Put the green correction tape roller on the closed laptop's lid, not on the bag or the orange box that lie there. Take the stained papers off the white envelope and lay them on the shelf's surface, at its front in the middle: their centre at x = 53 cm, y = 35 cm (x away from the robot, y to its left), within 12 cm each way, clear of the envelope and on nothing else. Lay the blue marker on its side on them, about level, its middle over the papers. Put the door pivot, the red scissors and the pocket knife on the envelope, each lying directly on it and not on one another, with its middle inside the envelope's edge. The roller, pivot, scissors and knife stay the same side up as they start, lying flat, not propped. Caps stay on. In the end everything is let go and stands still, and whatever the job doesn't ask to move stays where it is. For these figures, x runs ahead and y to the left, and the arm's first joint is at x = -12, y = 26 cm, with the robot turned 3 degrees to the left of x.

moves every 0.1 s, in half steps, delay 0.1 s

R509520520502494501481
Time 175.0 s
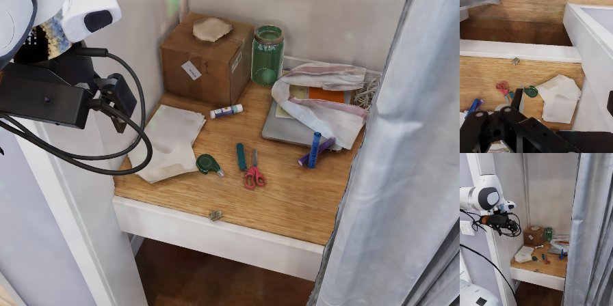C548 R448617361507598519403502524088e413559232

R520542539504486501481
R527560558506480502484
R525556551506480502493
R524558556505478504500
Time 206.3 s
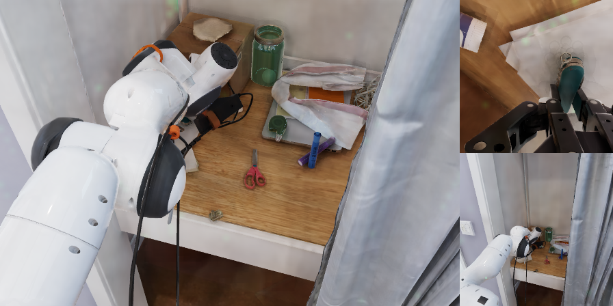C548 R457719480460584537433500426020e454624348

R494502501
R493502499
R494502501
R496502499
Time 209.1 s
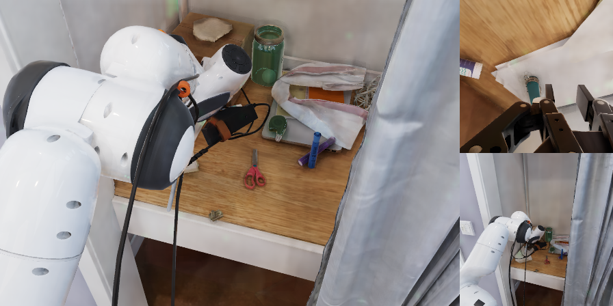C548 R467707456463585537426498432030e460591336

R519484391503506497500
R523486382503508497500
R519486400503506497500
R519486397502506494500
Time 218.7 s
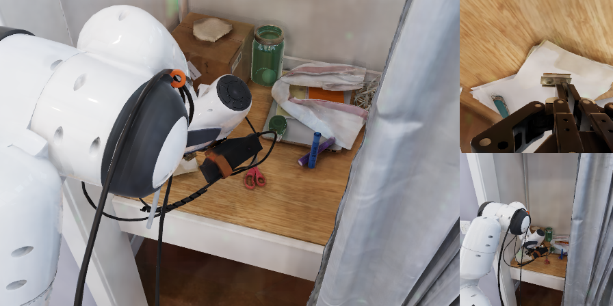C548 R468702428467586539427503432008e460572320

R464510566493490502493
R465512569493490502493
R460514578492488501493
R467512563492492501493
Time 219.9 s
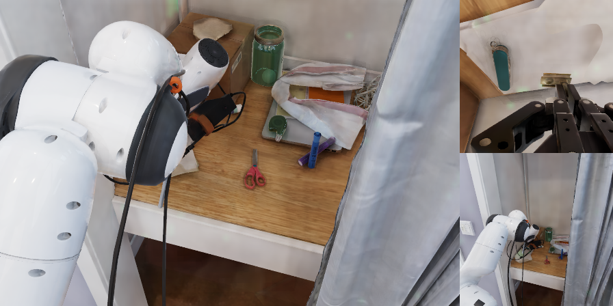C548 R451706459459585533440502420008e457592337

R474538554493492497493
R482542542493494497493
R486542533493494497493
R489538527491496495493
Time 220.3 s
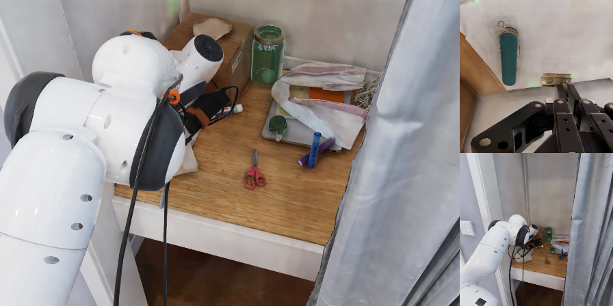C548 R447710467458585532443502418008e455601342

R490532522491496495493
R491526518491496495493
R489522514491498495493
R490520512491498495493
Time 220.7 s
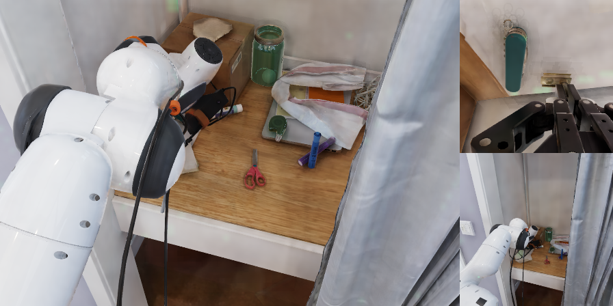C548 R446714470457585531445502417008e455608345

R490520510491498495493
R490520510491498495493
R491516505491498495493
R492512501491498495493
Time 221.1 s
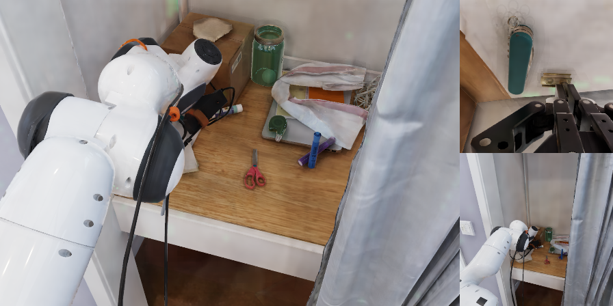C548 R446716472456585531446502416008e454612346

R494508498491498495493
R494506495491498495493
R495504493491498495493
R493504492491498495493
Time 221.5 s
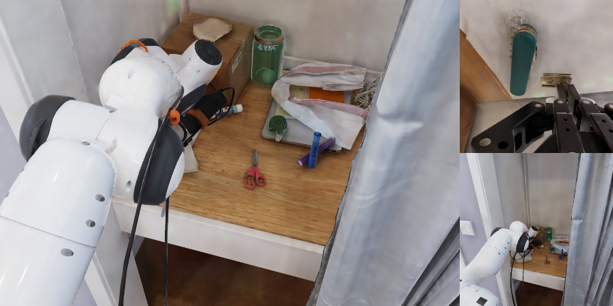C548 R445717473456585530446502416008e454613347

R495504493491500495493
R495504496495500496493
hold
hold
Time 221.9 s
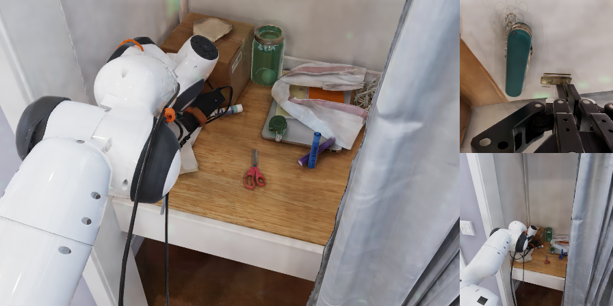C548 R445717472458587527446500416008e453614347

R504502498
R504500498
hold
hold
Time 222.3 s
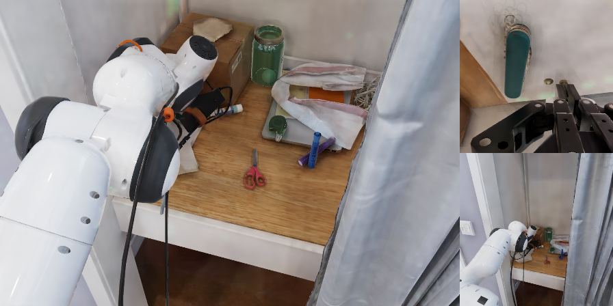C548 R445717472458587527446500416008e452614347

hold
R500498500500500500516
R500498500500500500516
R500498500500500500515
R500498500500500500506
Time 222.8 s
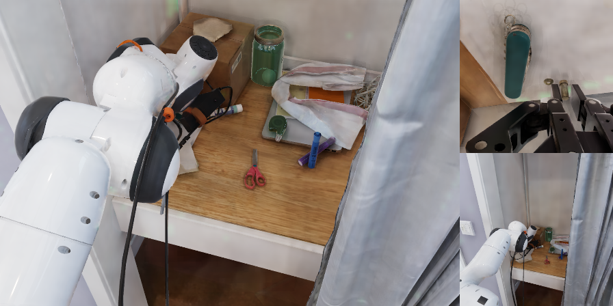C548 R445717472458587527446500416021e452614347

R500458500
R500418500
R483416473504492511540
R465426441508484519540
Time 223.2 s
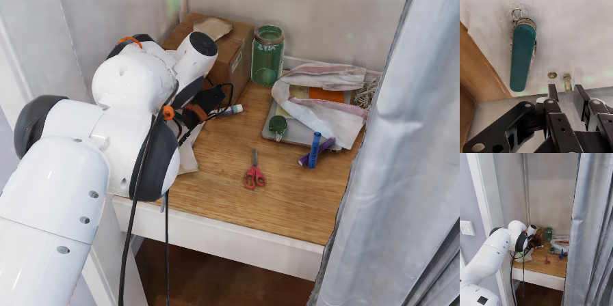C548 R445713473458587528446501416025e453612346

R465454433505484519540
R460490413508480522540
R454512411509478520540
R450520413511478522532
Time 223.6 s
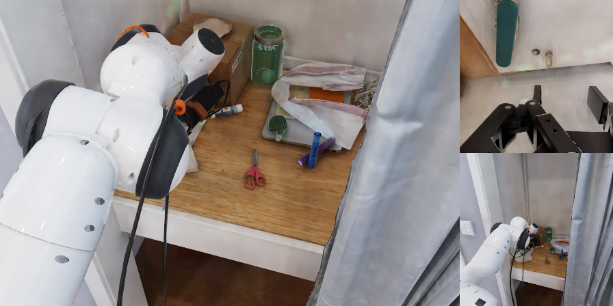C548 R442708468449581527452499412057e457605343

R462514433509486515523
R470512448508492509515
R476510457507494503506
R476510463507496501500
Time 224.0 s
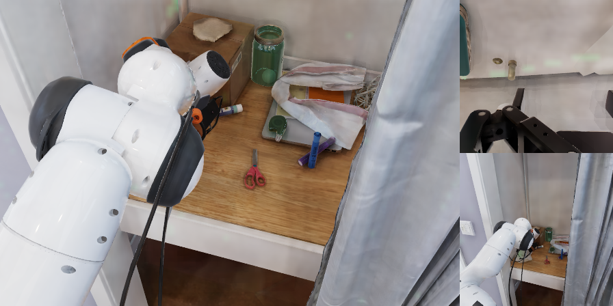C548 R437712459440576525459497409085e462604341

R478508467507496501500
R481506469507498501500
R486502470507498501500
R489502473507498501500
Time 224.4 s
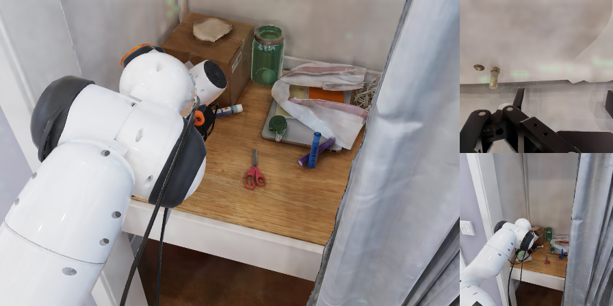C548 R434716456439575524460498408085e463603340

R490500474
R490500474
R489498478
R491494482
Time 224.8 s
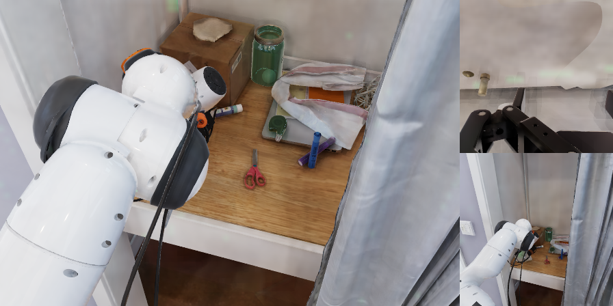C548 R433718454438575524461498408085e463603340

R494490485
R494488488
R497488487
R497488487
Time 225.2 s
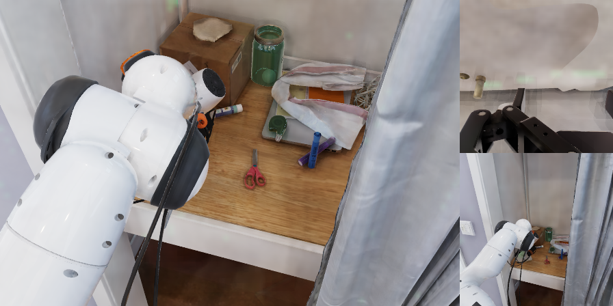C548 R433718454438575525461498408085e464603340

R496490486
R496494486
R496498489
R497502495
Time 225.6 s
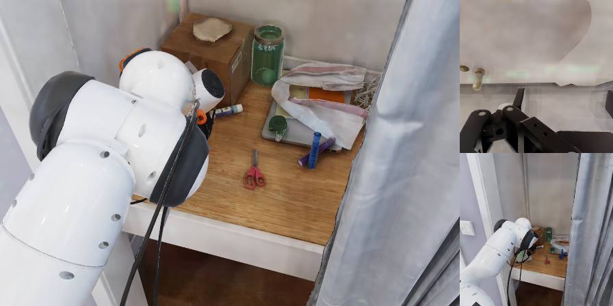C548 R433716453439575526461500408085e464601339

hold
hold
R499502504
R501502506
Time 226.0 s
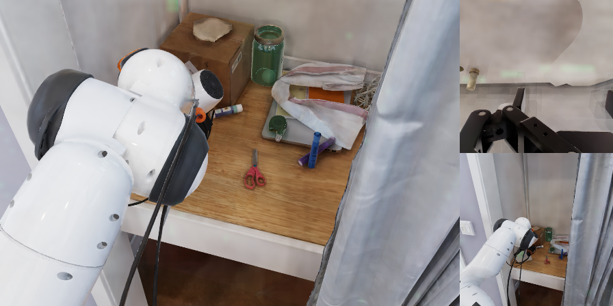C548 R433716452439575526461500408085e463600339

R501502506
R501502506
R501502506
R501502506
R501502506
R501502506
R501502506
R499502504
R500502503
R499504502
R499504502
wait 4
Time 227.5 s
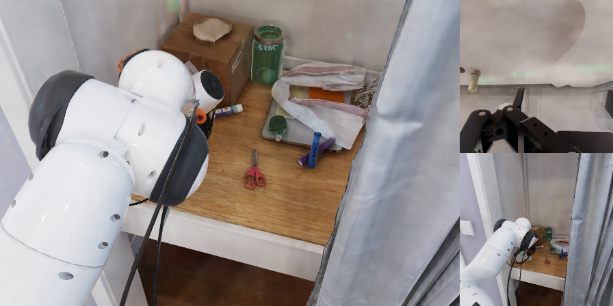C548 R433717452439575526461500408085e464600339

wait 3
R500508500
R500514500
R500520500
R500522500
R502524501
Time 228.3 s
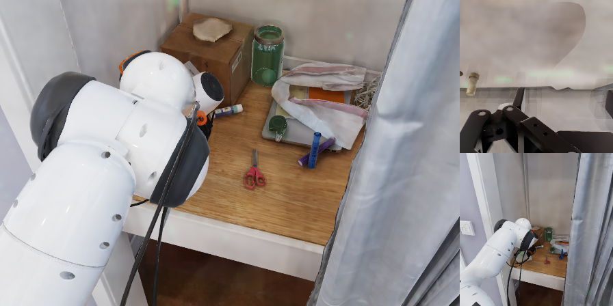C548 R432718452438574526461500408085e464601339

R502524504
R502520504
R502514504
R502508504
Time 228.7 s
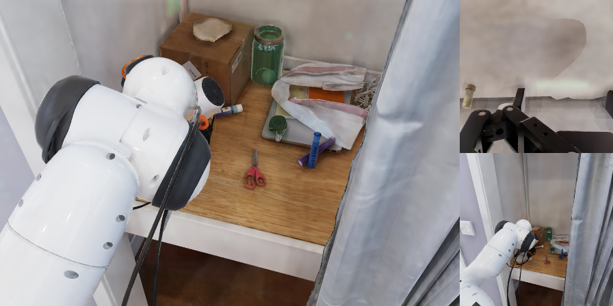C548 R432721452438574526461499408085e464603340

R502504504
R500502503
hold
hold
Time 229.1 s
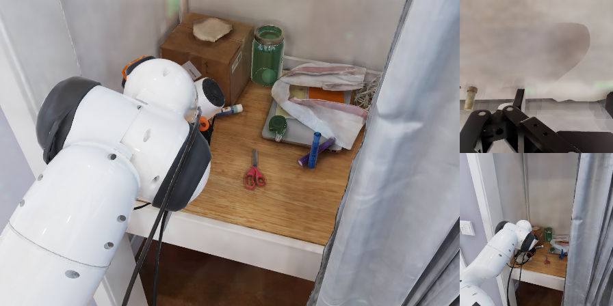C548 R433721452438574526461500408085e464604340

hold
R501504498
R503504497
R504502498
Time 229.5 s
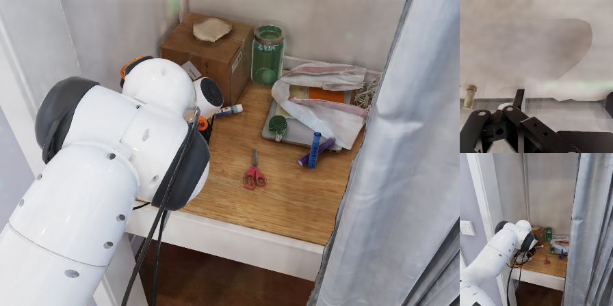C548 R432721453439574526461500408085e464604340

R504502498
R504502498
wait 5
R505498497
R509498495499500502500
R515498491
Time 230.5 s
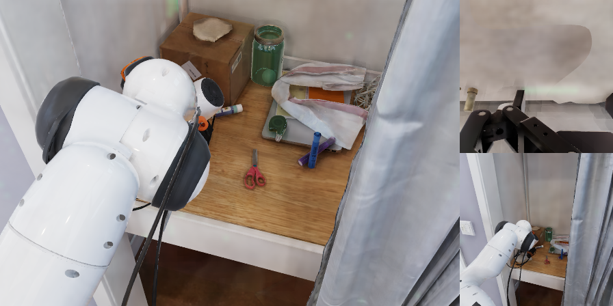C548 R433722452439575526461501408085e464604340

R516496490
R512496489
R508494491
R503494490
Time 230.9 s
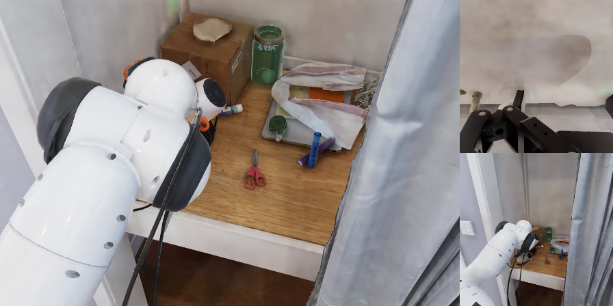C548 R435722452439575527460501408085e464604340

R503494490
R502494488
R500494490
R500494490
R500494490
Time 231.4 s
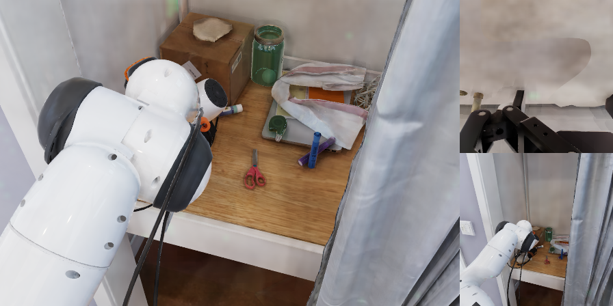C548 R435722452439575527460500408085e465604340

R498494493
R497494495
R495496496
R495496496
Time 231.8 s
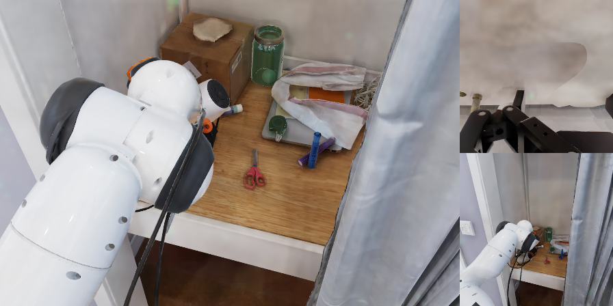C548 R436722451438574526461500408085e465604340

R495496496
R497496497
R500498497
hold
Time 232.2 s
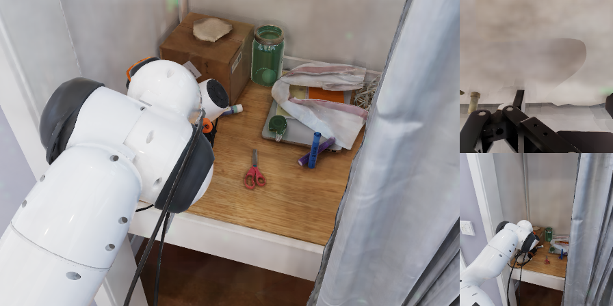C548 R435722451438574526461500408085e465604339

hold
R511498493
R522500489
R530500486
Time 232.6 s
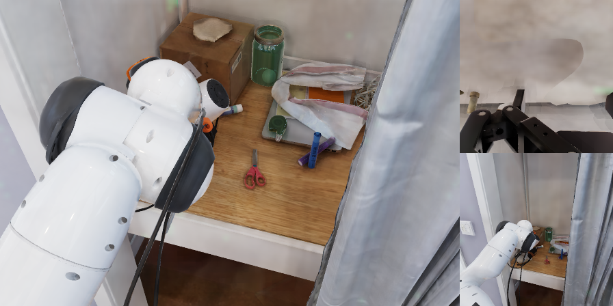C548 R435722451438574526461500408085e466603339

R534500484
R534500481
R534500481
R531500481
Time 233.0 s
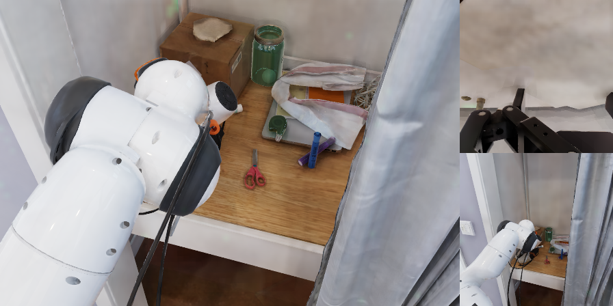C548 R440721449438574526461500408085e468602338

R531500481
R529502483
R529502483
R531502481
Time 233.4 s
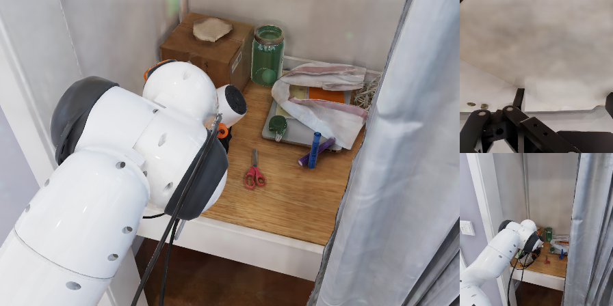C548 R445721446438574526461500408085e470601336

R532500482
R532502482
R534502481
R532502482
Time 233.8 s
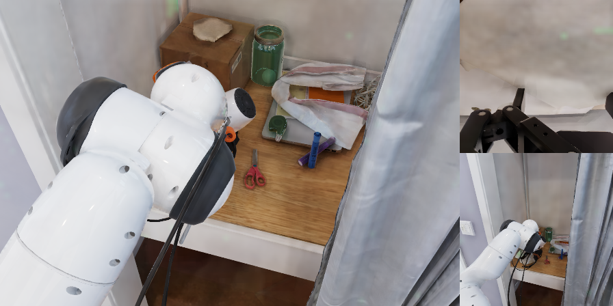C548 R450721443438574526461500408085e472601334

R534502481
R534504481
R534504481
R534504481
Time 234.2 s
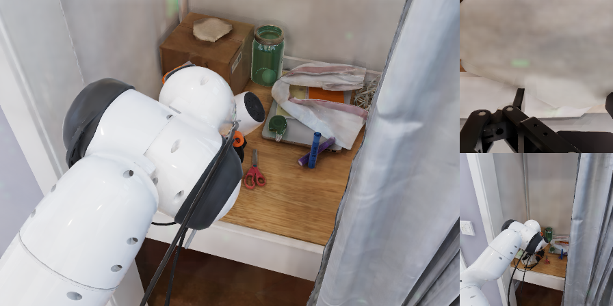C548 R455721441438574526461500408085e474600332

R534504481
R532502482
R528502484
R524502486
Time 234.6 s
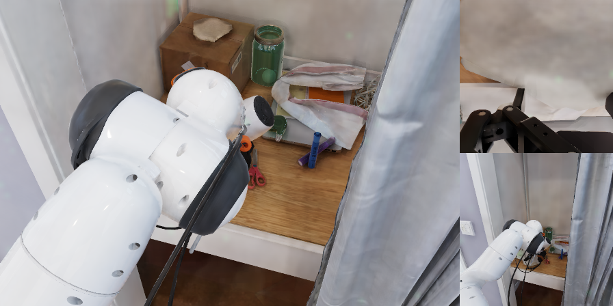C548 R459722438438574526461500408085e476599331

R518502491
R515502491
R516502493
R518502491
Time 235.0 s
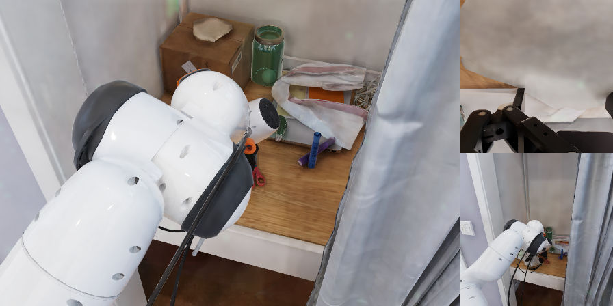C548 R462722436438574526461500408085e477599330

R520500491
R515500494
R511500496
R506500499
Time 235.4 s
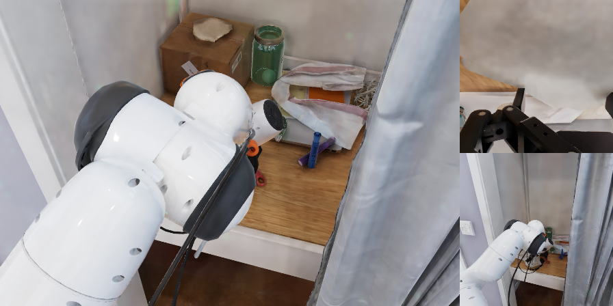C548 R464722435438574526461500408085e478599329

hold
hold
hold
hold
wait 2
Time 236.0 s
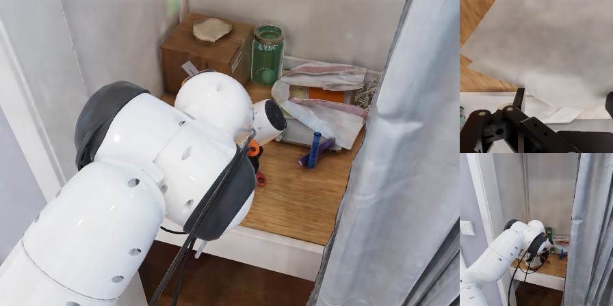C548 R464721435438574526461500408085e478599329

R499502504
R499502504
R499502504
R502500504
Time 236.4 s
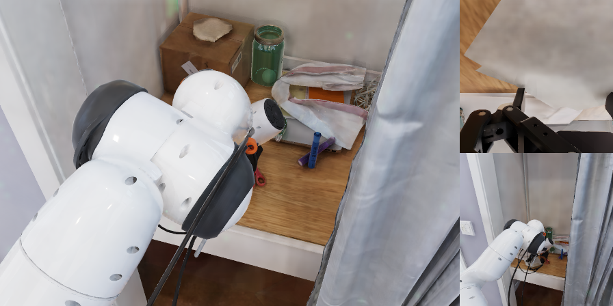C548 R464722435438575525462500408085e478598329

R502500504
R502500504
R502500504
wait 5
R491462505
R484422507
R503410505496518499500
R527412499493534497500
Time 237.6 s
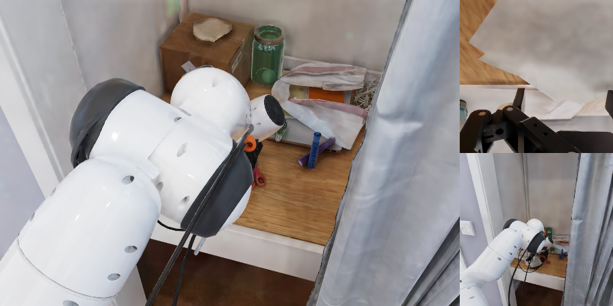C548 R464718436438574526461500408085e477597329

R551436482487546494461
R568462470486554491461
R579484463485556490464
R581494463485558490474
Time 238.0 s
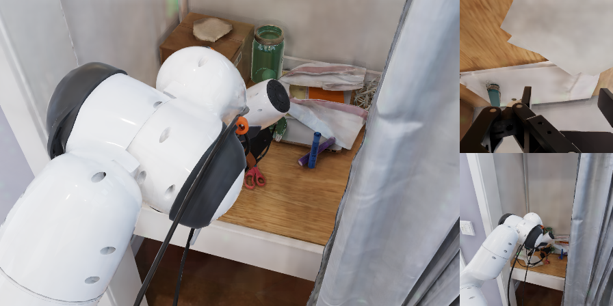C548 R472708438446576535443498418068e475588325

R580498465486558491483
R580496467486558491492
R579496469486558491500
R579498469486558491500
